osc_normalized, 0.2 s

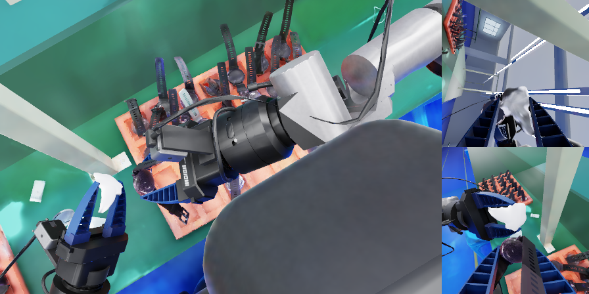R 255 84 314, 22 83 -51, 92 -35 -17, 45. L 271 142 326, 62 -72 31, 13 48 87, 44. Camera 129 26 897, 19 -12 -97, -52 -86 0

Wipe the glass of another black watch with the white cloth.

[-0.006, -0.020, 0.015, 0.000, 0.000, 0.000, 1.00, -0.005, -0.003, 0.006, -0.004, -0.003, -0.004, 1.00]
